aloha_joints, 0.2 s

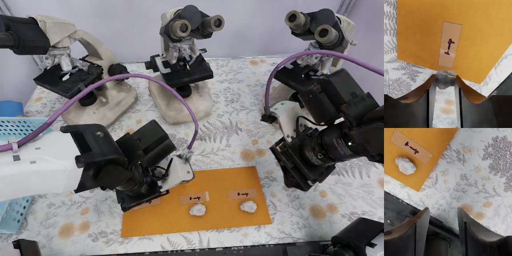R joints 26 54 46 -60 -4 -10, 154 -224 129, 31 22 -93, 59 -81 1, 39. L joints -57 82 48 -44 -2 17, 152 122 61, 18 -13 -97, -94 -30 -13, 23. Camera -47 -2 571, 61 -2 -79, -5 -100 -1
[-0.995, 1.425, 0.836, -0.771, -0.040, 0.293, 0.27, 0.447, 0.949, 0.795, -1.049, -0.065, -0.166, 0.44]

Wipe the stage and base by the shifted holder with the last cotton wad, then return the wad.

[-1.060, 1.544, 0.936, -0.899, 0.041, 0.376, 0.00, 0.447, 0.949, 0.795, -1.049, -0.065, -0.166, 0.45]
